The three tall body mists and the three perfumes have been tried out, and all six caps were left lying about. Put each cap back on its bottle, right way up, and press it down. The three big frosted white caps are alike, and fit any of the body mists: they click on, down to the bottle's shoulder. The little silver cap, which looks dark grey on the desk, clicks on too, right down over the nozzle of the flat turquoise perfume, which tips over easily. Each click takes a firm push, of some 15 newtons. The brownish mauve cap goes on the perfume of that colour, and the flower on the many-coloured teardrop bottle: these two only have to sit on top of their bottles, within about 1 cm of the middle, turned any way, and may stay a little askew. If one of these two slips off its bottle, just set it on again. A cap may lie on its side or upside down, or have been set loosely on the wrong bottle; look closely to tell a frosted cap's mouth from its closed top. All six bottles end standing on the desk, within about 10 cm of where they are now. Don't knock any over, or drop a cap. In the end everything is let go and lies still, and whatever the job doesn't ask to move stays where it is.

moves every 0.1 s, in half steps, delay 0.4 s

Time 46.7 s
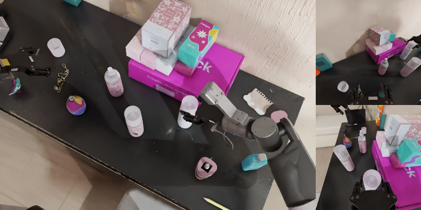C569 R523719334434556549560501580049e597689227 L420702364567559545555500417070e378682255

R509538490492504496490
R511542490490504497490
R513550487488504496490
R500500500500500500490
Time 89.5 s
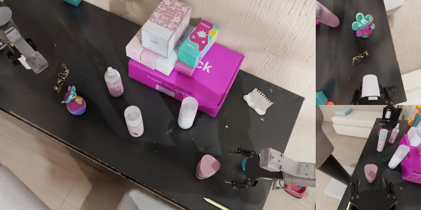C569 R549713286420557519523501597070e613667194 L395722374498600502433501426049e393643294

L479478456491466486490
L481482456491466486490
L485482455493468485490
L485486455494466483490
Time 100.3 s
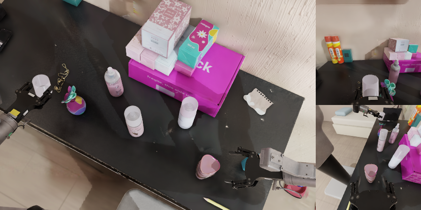C569 R549713286420557519523501597070e613667194 L415715351546519587588500453048e376636252

L558476533505500496490
L548478530
L540482524
L525486517
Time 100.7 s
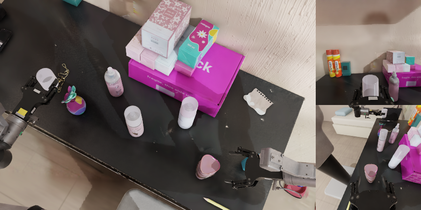C569 R549713286420557519523501597070e613667194 L423708354546500589589500454048e375642257

L522490514
L519494513e497512499
L521492512e497514499
L515492512
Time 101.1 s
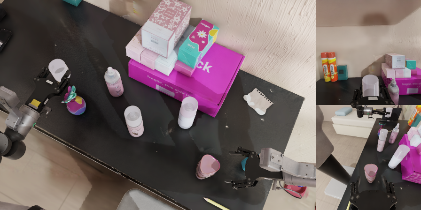C569 R549713286420557519523501597070e613667194 L431705359547499588588500453048e375644259

L511494509
L511494509
L511494509
L513494508
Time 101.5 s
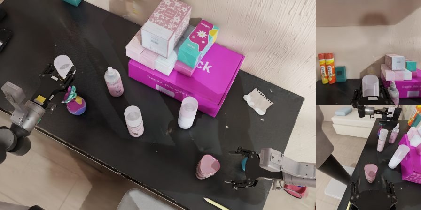C569 R549713286420557519523501597070e613667194 L434704362547499588588500453048e375646260

L510496505
L505496503
hold
hold
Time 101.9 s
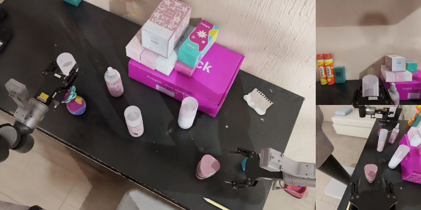C569 R549713286420557519523501597070e613667194 L436704363547499588588500453048e375646261

hold
L524498502
L547500503
L570498501
L575498502
L568498500
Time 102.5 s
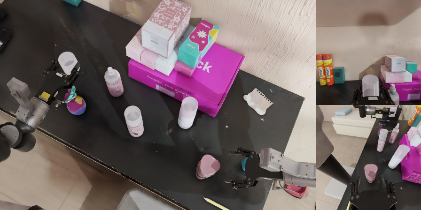C569 R549713286420557519523501597070e613667194 L437704364546499589589501454048e375648262

L568500500
L571502503
L568500502
L549518500
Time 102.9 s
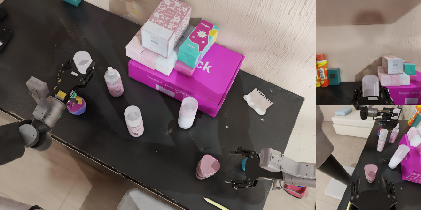C569 R549713286420557519523501597070e613667194 L451704364546499589589500454048e377651268

L532534500
L521542499
L514534497
L506528498
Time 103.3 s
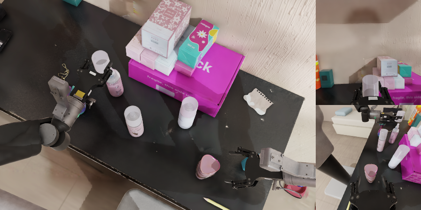C569 R549713286420557519523501597070e613667194 L463705365546498589589500454048e380656276

L500524500
L497522499
L497518499
L499518498
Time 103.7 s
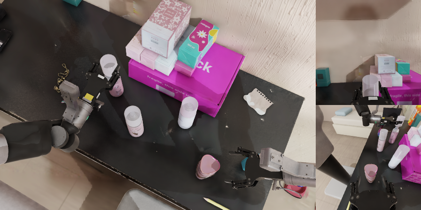C569 R549713286420557519523501597070e613667194 L466711365547498588588500453048e383659281

L500516500
L499516498
L497514499
L497510499
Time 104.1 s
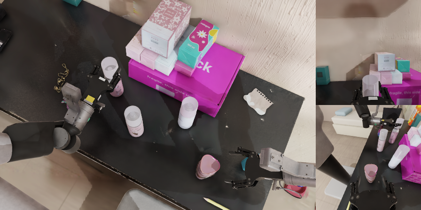C569 R549713286420557519523501597070e613667194 L466714365547498588588500453048e384661283

L498504501
hold
hold
L497508499497500499490
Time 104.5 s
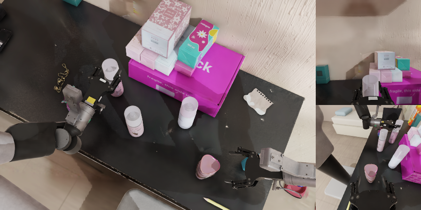C569 R549713286420557519523501597070e613667194 L466716365547498588588500453048e385662284

L497516497
L496520495496500501490
L496522495
L497518497
L494522496495498504490
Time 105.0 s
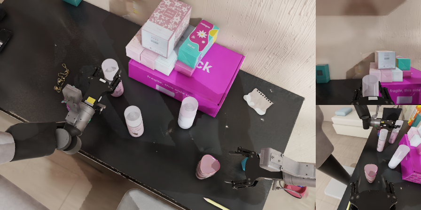C569 R549713286420557519523501597070e613667194 L466717365547499588588499453048e385662285

L493530492494498506490
L491530492494498506490
L490536491494500506490
L492536490493500504490
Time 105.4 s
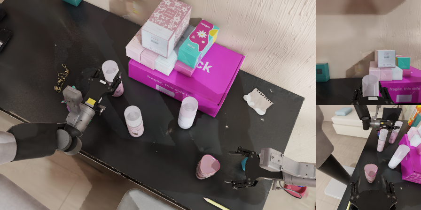C569 R549713286420557519523501597070e613667194 L466719365547499588588499453048e385663285

L490536491494500506490
L490542489490498508490
L487548487488498508490
L500500500500500500490
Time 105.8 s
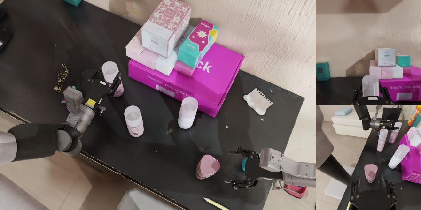C569 R549713286420557519523501597070e613667194 L465720365546500589589500454048e386663286

hold
L497504499
L497504499
L497498499
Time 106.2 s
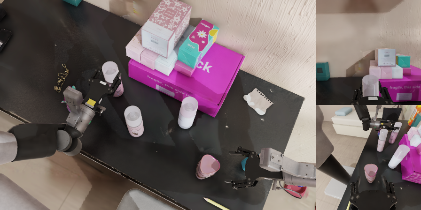C569 R549713286420557519523501597070e613667194 L465720365547499589589499453048e386663286

L497492499
L498492501
L500494500
L501496502
L501496502
L501496502
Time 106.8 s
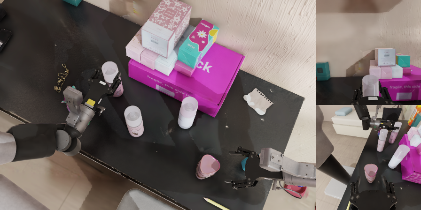C569 R549713286420557519523501597070e613667194 L465720364546501589589500454048e385662285

L500496500
L500496500
L500496500
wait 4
L500504500500500500523
L500508500500500500523
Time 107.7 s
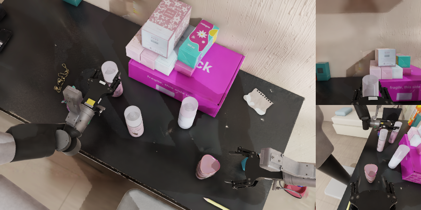C569 R549713286420557519523501597070e613667194 L465719364546500589589500454048e385662285

L489496480498500501520
L477486457498500501505
L463464441
L457448434
L459426448
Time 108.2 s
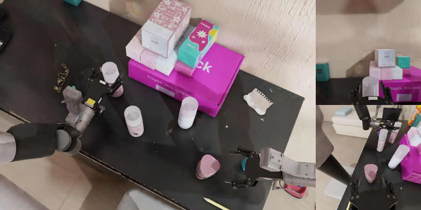C569 R549713286420557519523501597070e613667194 L465718363547499588588499453069e384660283

L464416464
L471418478
L476432485e496438440
L487464494e502460474
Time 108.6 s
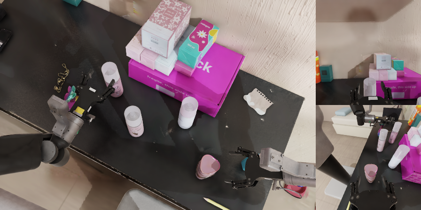C569 R549713286420557519523501597070e613667194 L458707352547500588588499453069e378652270

L496494495
L499510498
L497510499
L497510499
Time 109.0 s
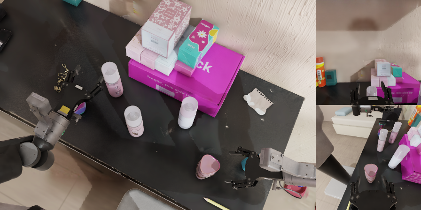C569 R549713286420557519523501597070e613667194 L454692349547499588588499453069e375642257

L497508499
L497506499
L500504500
L500504500
hold
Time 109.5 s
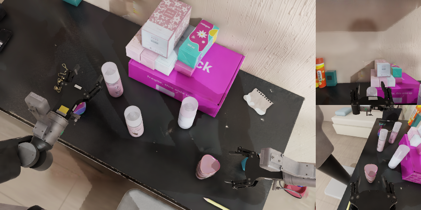C569 R549713286420557519523501597070e613667194 L454693349547499588588499453069e375640257

hold
hold
hold
hold
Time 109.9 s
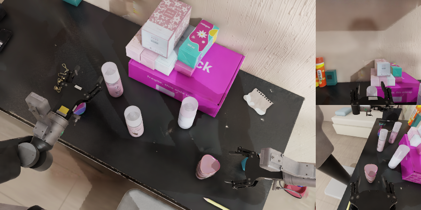C569 R549713286420557519523501597070e613667194 L454693349547500588588499453069e375640257

hold
hold
hold
hold
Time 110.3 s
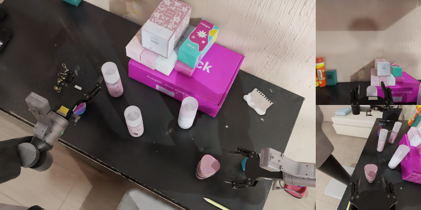C569 R549713286420557519523501597070e613667194 L454693349547500588588499453069e375640257

hold
hold
hold
hold
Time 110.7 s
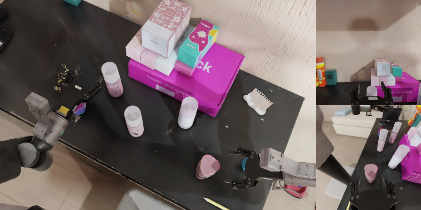C569 R549713286420557519523501597070e613667194 L454693349547500588588499453069e375640257

hold
hold
hold
hold
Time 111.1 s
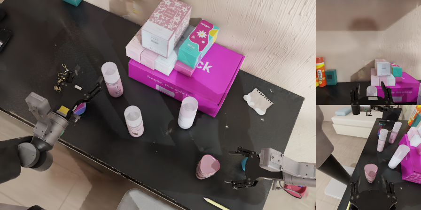C569 R549713286420557519523501597070e613667194 L454693349547500588588499453069e375640257

done
